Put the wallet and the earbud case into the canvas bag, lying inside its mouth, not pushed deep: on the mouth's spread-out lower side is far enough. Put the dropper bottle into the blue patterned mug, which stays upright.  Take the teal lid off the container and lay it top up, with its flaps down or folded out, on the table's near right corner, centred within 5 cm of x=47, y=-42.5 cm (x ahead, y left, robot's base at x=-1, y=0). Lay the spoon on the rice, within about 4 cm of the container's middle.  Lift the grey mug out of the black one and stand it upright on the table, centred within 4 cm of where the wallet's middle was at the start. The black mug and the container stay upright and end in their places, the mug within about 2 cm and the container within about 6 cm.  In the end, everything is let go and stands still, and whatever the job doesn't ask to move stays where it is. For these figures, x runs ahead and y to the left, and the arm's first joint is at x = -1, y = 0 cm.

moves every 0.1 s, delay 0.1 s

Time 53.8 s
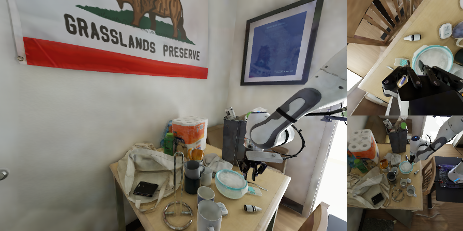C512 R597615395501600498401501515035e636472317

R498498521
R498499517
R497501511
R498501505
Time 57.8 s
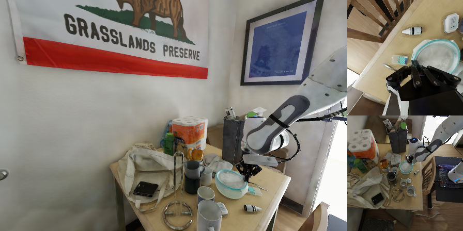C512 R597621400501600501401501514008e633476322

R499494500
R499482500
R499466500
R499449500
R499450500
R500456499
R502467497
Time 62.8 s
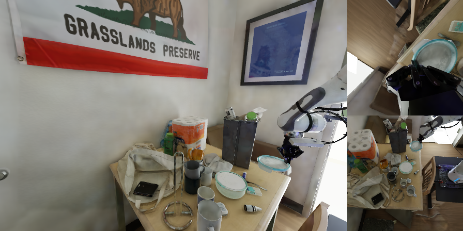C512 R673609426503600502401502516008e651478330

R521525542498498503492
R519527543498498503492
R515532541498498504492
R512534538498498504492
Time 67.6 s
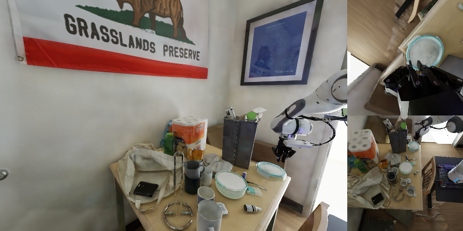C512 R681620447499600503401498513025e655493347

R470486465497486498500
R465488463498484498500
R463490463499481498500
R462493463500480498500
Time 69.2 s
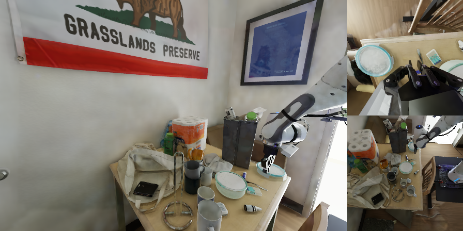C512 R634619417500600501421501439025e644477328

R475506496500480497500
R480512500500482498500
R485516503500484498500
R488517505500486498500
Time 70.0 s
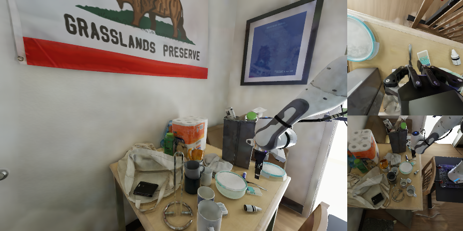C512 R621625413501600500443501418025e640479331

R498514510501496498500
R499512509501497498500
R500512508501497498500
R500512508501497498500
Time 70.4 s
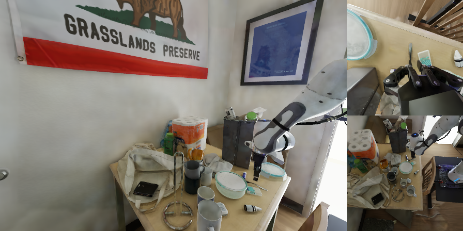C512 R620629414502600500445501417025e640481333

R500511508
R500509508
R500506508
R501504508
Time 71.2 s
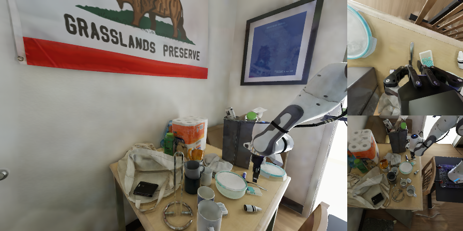C512 R620631415502600501447502415025e639483335

R501502502
hold
hold
hold
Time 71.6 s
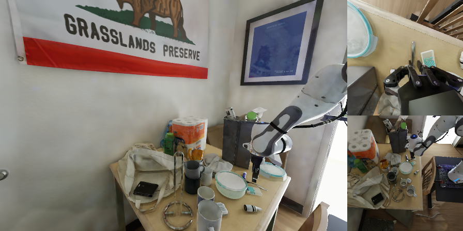C512 R620632416503600501448503415025e639484337

hold
hold
hold
hold
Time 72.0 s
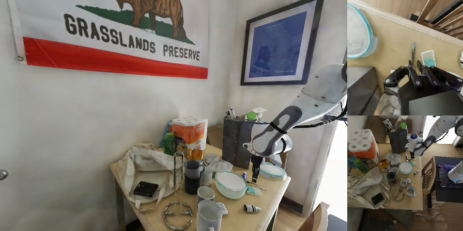C512 R620632416503600501447503415025e639484337

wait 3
R501503500
R500508500499499500500
R500512500
R500517500
R500519501
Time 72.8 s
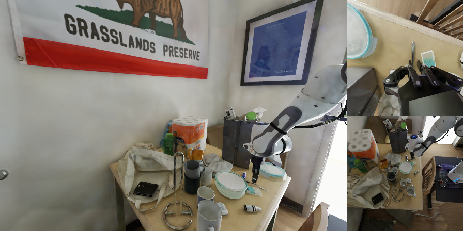C512 R620633416504600501447503415025e638485337

R499520503
R499519504
R499516504
R499513504
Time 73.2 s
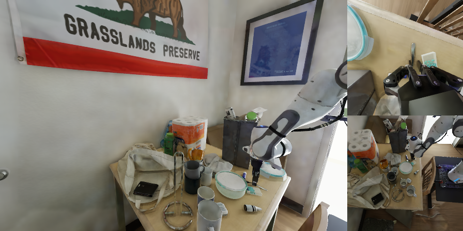C512 R620638415504600500447502415025e638487339

R500510504
R500507504
R500506504
R500505504500499500475
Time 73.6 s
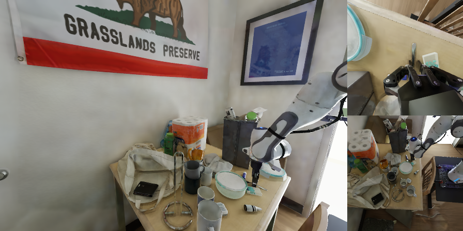C512 R620640415504600500447502415025e637488340

R500504504500499500475
R500504504500499500478
R500504503500500500489
R500504502500500500493
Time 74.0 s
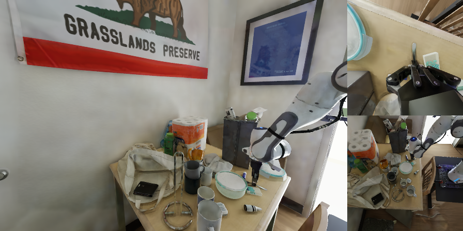C512 R620640416504600501448503415008e637488341

R500504501500500500493
R500504500500500500493
R500504500
R500504499
R500504499
R500504499
R500494499
R500484499
R500470499
R500456499
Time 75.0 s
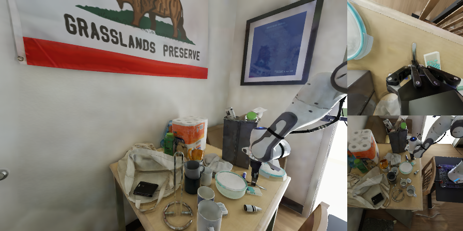C512 R620639417504600501448503415008e637488341

R500458497
R501465494
R501475491
R501483489
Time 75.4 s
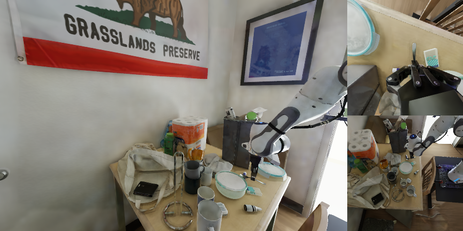C512 R619633419504600503448504415008e638485338

R501487488
R501487488
R501487490
R500489492
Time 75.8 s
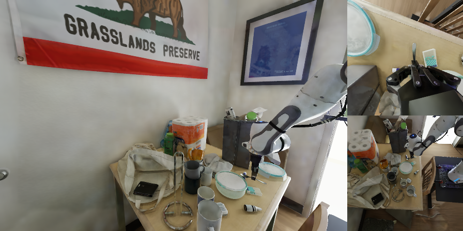C512 R620631418504600501448503415008e639484337

R500493495
R500497497
hold
R501503501
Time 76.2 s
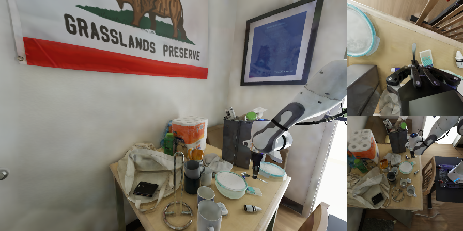C512 R620628416504600501448503415008e639482334

R500503502
R500502503
R499502503
R499502503
R499502503
R499502503
R499502503
R484485499
R469468496
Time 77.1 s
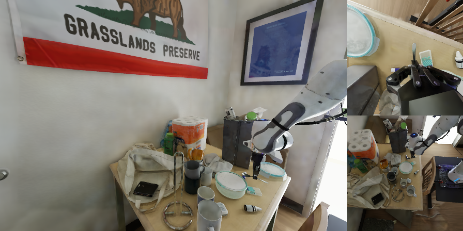C512 R620628415504600501448503415008e639481333

R456454491
R450443487
R455448485
R462458484
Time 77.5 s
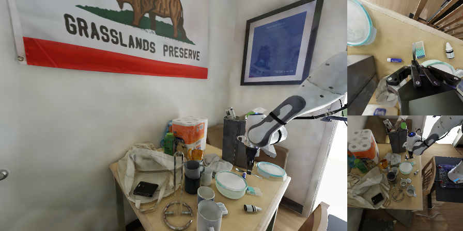C512 R607618414503600501449502414008e638479329

R465473484
R465483483
R461491482
R458495482
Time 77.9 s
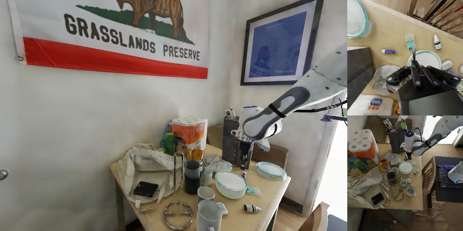C512 R596610410503600501449503414008e636476323

R463499484
R468503487
R478509492
R484513496
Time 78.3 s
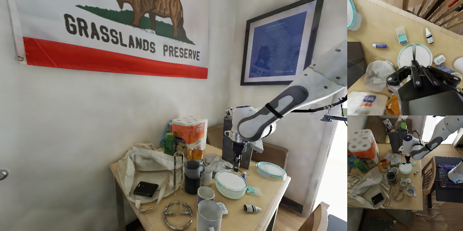C512 R584610405502600501449502414008e633476322

R489518499
R490521501
R492518502
R492517504
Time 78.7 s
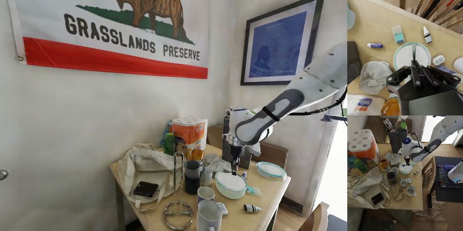C512 R582614403504600499449501414008e631477324

R493516504
R494514505
R495512505
R495511505
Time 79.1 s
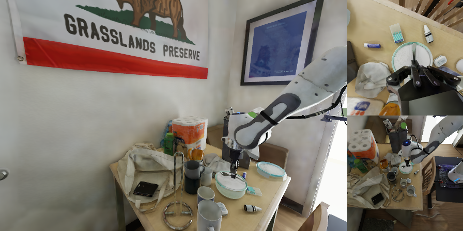C512 R581618403504600499449501414008e630479326

R495511505
R495511505
R496512505
R496509505502501500515
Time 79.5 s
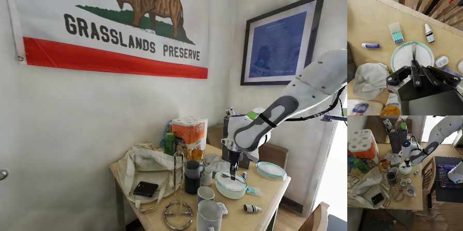C512 R581620403504600499449501414008e629480328

R496506505502501500515
R496504505502501500515
R496503505502501500505
R497502504
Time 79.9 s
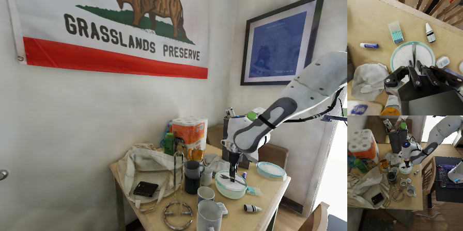C512 R581622403504600499449501414023e629481329

R497503503
R498502502
R500501502
hold
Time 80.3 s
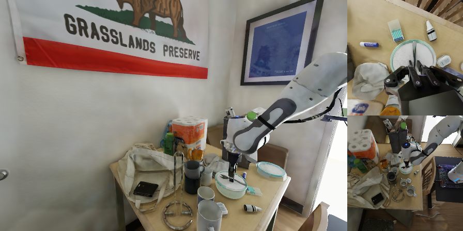C512 R580623404504600500448502414023e628481329

hold
hold
hold
hold
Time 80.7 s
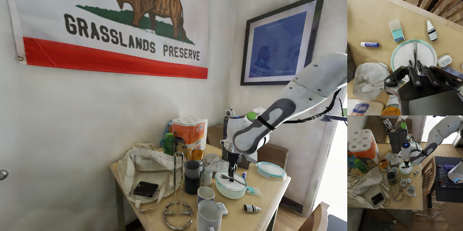C512 R580623404504600501448502415023e628481329

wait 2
R499476499500501501500
R499451499
R497437497500509501500
R496429493499517500500
R492438488498524501500
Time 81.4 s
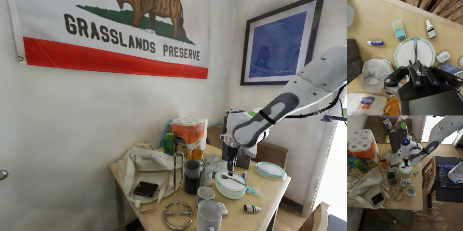C512 R579613407503600503445504417023e630479325

R489451486498527501500
R486463486497528501500
R485469487497528501500
R482470488497529502505
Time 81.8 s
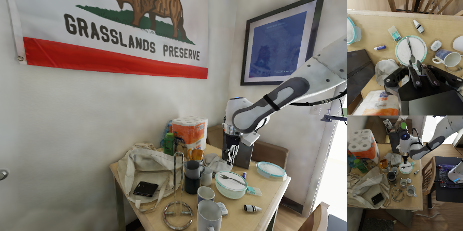C512 R575598406504600504425505434023e632474319

R479469489497529502505
R475468489497529502507
R471467489497529501500
R465471489497529501505
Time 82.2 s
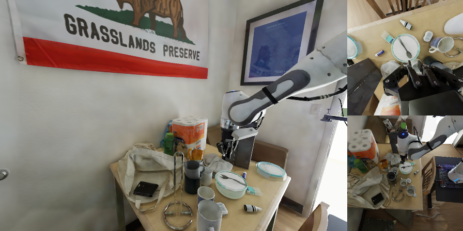C512 R568590405503600504409505458029e631474317

R461474489497529502500
R458483490496529502500
R456492491496529502500
R458501493495528501500
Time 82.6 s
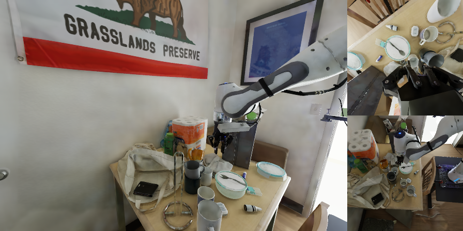C512 R557582403502600505401503486033e629474316

R460507494495528501500
R464510495495529501500
R467511495495529501500
R470512494495529501500
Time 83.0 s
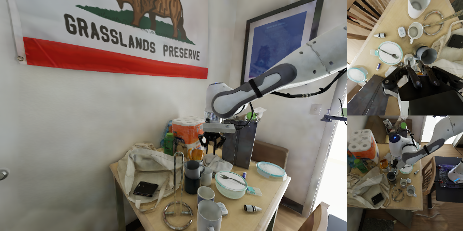C512 R545584403502600505401501514033e623477319

R472512494495529502500
R474515494495528502500
R476518494495528502500
R482514495496520501500
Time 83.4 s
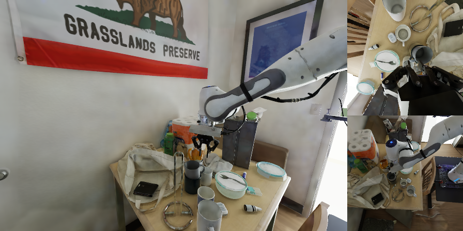C512 R538587402501600504408500539033e619481321

R485516495496516501500
R488516496496513501500
R489517496497511502500
R490515496497510502500
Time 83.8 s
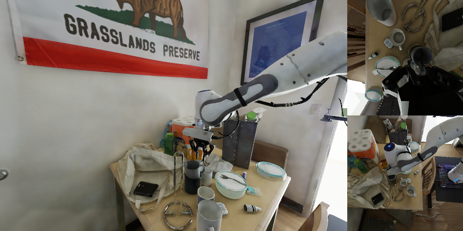C512 R534592402502600503417500556033e615484323

R491514496497507502500
R493512496497505502500
R494511497497503502500
R494511497497502502500
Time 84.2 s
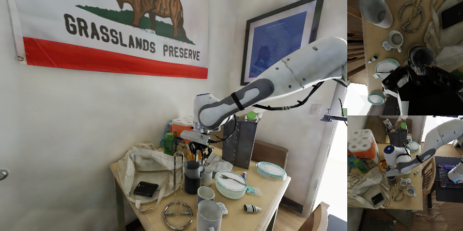C512 R532596401503600502421501561033e613486324

R494511497497502502500
R494509496497502503500
R494506496497502503500
R495503496497501502500
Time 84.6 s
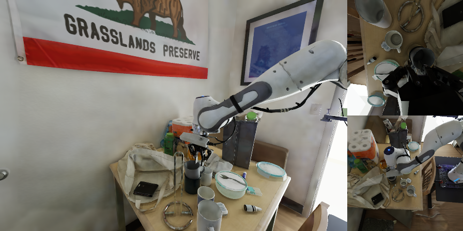C512 R532598402502600502422500562033e612487324

R496502496497501502500
R496501496497501502500
R496502495497501502500
R497502496
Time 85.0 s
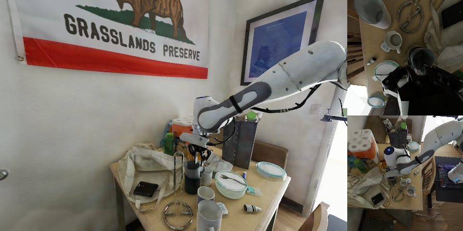C512 R532599401502600502422500563033e612487325

R498501498
hold
hold
hold
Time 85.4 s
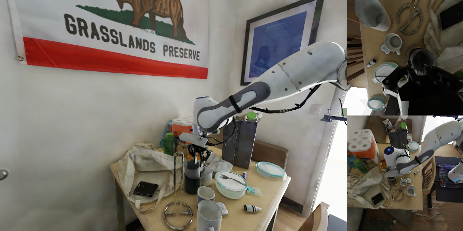C512 R531599401500600500423500564033e612487325

hold
hold
hold
R501506500500503500500
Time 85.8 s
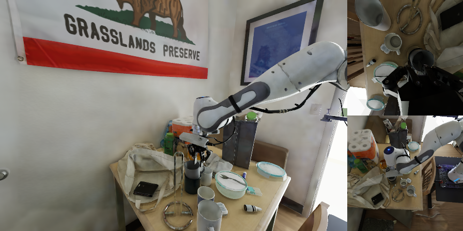C512 R531599401500600500422500563033e612487325

R500512500500506500500
R500517501500506500500
R499520501501505500500
R498520502501504500500
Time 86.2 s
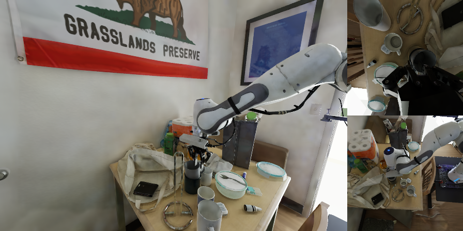C512 R531602401501600499424501565033e611488325

R498519501501503500500
R498515502502503501500
R497511502502503501500
R497508502502503501500
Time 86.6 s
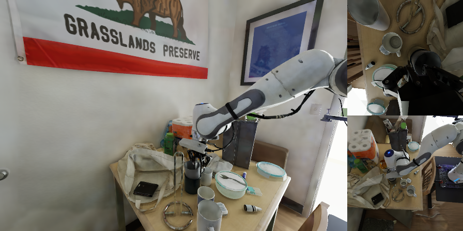C512 R531607401501600498424502565033e610490327

R498505501502503501500
R498503501502503501500
R498502501502503501500
R499501501502503501467
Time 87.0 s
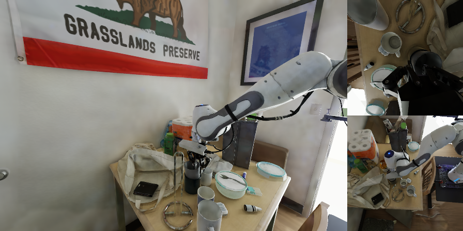C512 R531609401501600499424502565033e609491327

R499501501501503501467
R500501500501502500470
R501501500501501500480
R501501500501501500490
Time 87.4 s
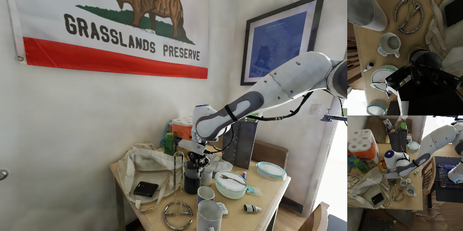C512 R531609401500600499426501567008e609491327

R501501498500500500494
R501501499500500500494
R501501499500500500494
R501501499
R501501499
R501501499
R501501499
R501491499
R501481499
R501467499
R501453499
